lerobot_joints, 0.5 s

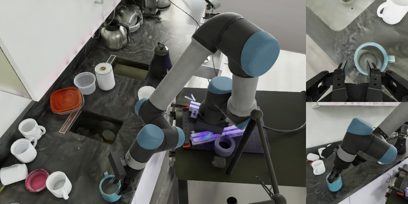R joints -130 -72 120 -168 -91 7, 287 545 123, 34 37 -86, 69 -72 -4, 38. Camera 62 809 1018, 20 -60 -78, -95 -32 0
{"j1.pos": -129.8, "j2.pos": -72.5, "j3.pos": 120.3, "j4.pos": -168.0, "j5.pos": -91.3, "j6.pos": 6.9, "grip.pos": 45}

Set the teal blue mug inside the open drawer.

{"j1.pos": -129.6, "j2.pos": -69.1, "j3.pos": 119.3, "j4.pos": -170.4, "j5.pos": -91.4, "j6.pos": 7.0, "grip.pos": 45}
